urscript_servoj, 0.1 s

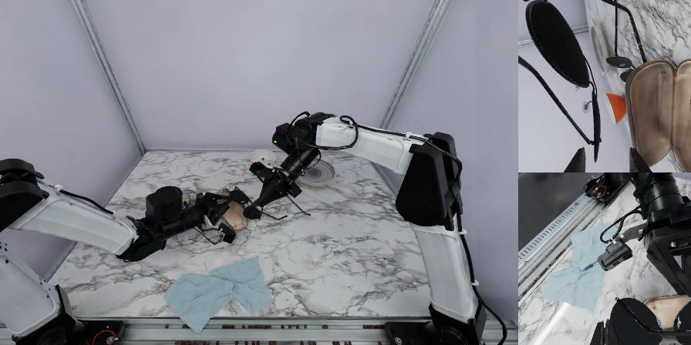R joints 40 127 118 -78 -55 -81, 250 -14 185, -49 65 -58, 83 55 -8, 2. L joints -43 97 28 54 4 101, 303 92 116, 65 -72 -25, -3 31 -95, 35. Camera -94 0 571, 77 -1 -64, 0 -100 1
servoj([0.6910, 2.2115, 2.0557, -1.3684, -0.9623, -1.4062]) # right
rq_move(249) # right
servoj([-0.7559, 1.6984, 0.4942, 0.9355, 0.0770, 1.7652]) # left
rq_move(161) # left

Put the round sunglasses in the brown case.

rq_move(255) # right
servoj([-0.7687, 1.7400, 0.5461, 0.9489, 0.0559, 1.7594]) # left
rq_move(159) # left
